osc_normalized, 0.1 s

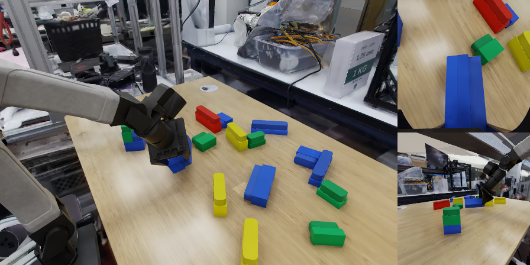R 317 103 72, 43 48 -76, 88 -38 26, 53. Camera 161 -406 514, 34 76 -55, 90 -43 -5

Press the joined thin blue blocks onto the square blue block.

[0.018, 0.050, 0.046, -0.051, -0.096, 0.028, 0.68]
